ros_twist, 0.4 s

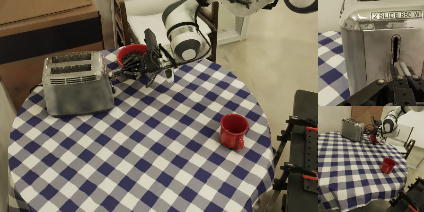R 828 -70 128, 88 40 -27, 40 -91 -3, 0. Camera 406 779 933, 20 -66 -72, -96 -30 0

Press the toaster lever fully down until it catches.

twist: {linear: {x: 0.002, y: -0.002, z: -0.031}, angular: {x: -0.01, y: 0.00, z: -0.01}}
gripper: {position: 0.000}
